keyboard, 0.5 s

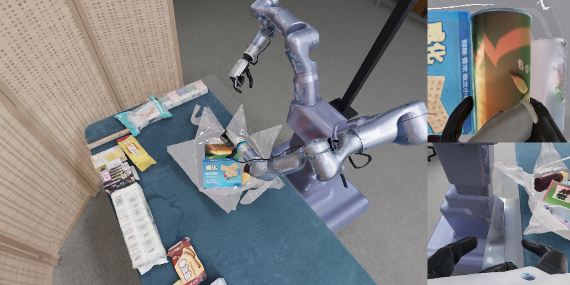R 154 847 916, 48 53 -70, -82 0 -57, 54, tips -17 93 122, -36 139 139, -36 84 91, -54 79 83, -68 78 71. L 56 948 625, -18 98 -1, -5 0 100, 68, tips 19 87 129, 32 145 143, 30 73 86, 44 80 72, 60 82 59. Camera 1007, 0 82 58, 100 0 0

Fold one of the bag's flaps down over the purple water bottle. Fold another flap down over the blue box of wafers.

R> z7 L> z11 thumb 0 -1 1 index 0 1 0
